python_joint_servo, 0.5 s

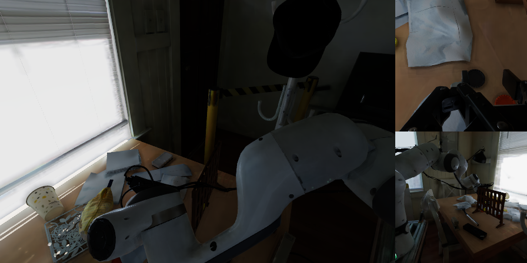R joints 40 62 5 -62 -48 101 -54, 628 351 63, 29 -65 -71, -90 -44 4, 49. Camera 288 590 642, 59 -61 -53, -71 -70 3
arm.servo_j([0.694, 1.083, 0.084, -1.082, -0.836, 1.757, -0.949])
arm.gripper.move(0.049)

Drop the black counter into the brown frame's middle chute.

arm.servo_j([0.705, 1.098, 0.048, -1.096, -0.876, 1.791, -0.910])
arm.gripper.move(0.048)
